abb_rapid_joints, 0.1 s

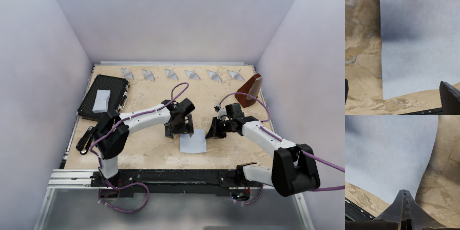R joints 12 74 35 -27 -30 19, 204 -163 54, 22 56 -80, 7 -83 -56, 0. L joints -53 109 80 -48 1 -56, 206 -24 63, 11 -19 -97, 4 -98 20, 86. Camera -106 21 856, 48 0 -88, 0 -100 0
T_ROB_R: MoveAbsJ [12.4,73.9,35.2,-27.4,-30.5,19.1], vmax, fine, tool0;
T_ROB_R: g_MoveTo 0.0;
T_ROB_L: MoveAbsJ [-53.2,108.6,80.4,-48.1,1.0,-56.4], vmax, fine, tool0;
T_ROB_L: g_MoveTo 86.3;

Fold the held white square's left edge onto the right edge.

T_ROB_R: MoveAbsJ [11.5,74.0,34.9,-26.6,-34.8,17.7], vmax, fine, tool0;
T_ROB_L: MoveAbsJ [-53.8,110.4,82.5,-48.6,0.0,-58.1], vmax, fine, tool0;
T_ROB_L: g_MoveTo 86.5;
